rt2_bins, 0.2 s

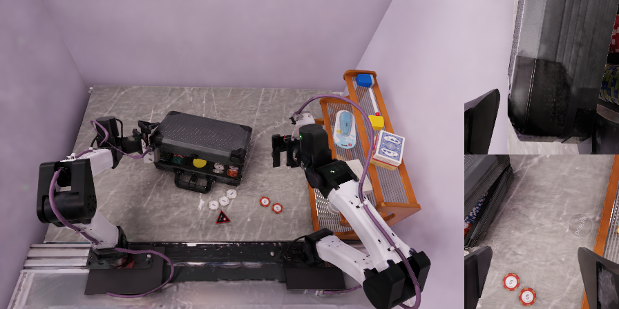R 279 -216 212, 80 17 -57, 20 -98 0, 86. L 397 217 129, 48 -82 -30, -56 -3 -83, 70. Camera -187 -1 951, 52 -4 -85, -1 -100 4

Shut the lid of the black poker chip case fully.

0 128 128 128 128 128 128 0 121 129 115 133 121 127 52
